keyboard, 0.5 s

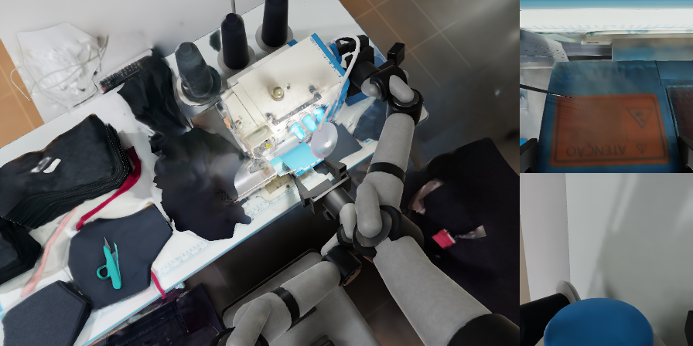R 198 750 459, -36 51 78, 29 86 -43, 86. L 113 778 184, -52 35 78, -83 0 -56, 76. Camera 842, 0 98 22, 100 0 0

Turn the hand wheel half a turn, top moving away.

R> d26 r8 s10 q2 j2 L> a4 r5 w6 k3 l2 x3
